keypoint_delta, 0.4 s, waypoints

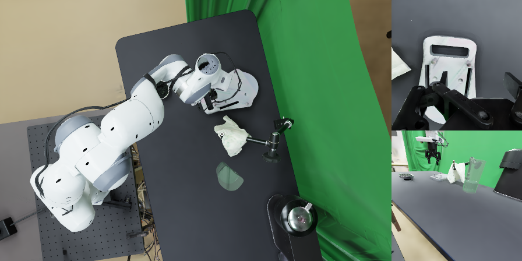R 47 1252 248, 3 100 -1, -40 2 91, 84. Camera 1379, 0 100 4, 100 0 0

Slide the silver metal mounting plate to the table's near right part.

R512522501486503499498498504
